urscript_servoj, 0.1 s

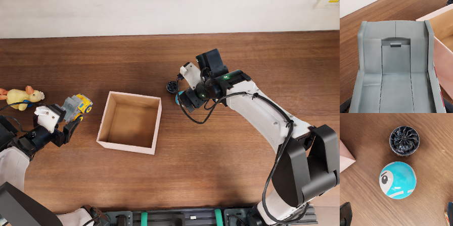R joints 22 107 79 -35 -10 -19, 403 -57 109, 35 33 -88, 67 -74 -1, 87. L joints 40 88 46 -20 56 66, 326 340 129, 74 -46 -49, -58 -80 -13, 61. Camera 67 27 788, 37 -1 -93, -4 -100 0
servoj([0.3756, 1.8699, 1.3784, -0.6176, -0.1810, -0.3252]) # right
rq_move(15) # right
servoj([0.7021, 1.5321, 0.7964, -0.3463, 0.9775, 1.1567]) # left
rq_move(87) # left

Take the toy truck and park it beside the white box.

servoj([0.3916, 1.8759, 1.3792, -0.6084, -0.1547, -0.2898]) # right
rq_move(13) # right
servoj([0.7049, 1.6277, 0.5597, 0.1180, 0.9143, 0.8723]) # left
rq_move(116) # left
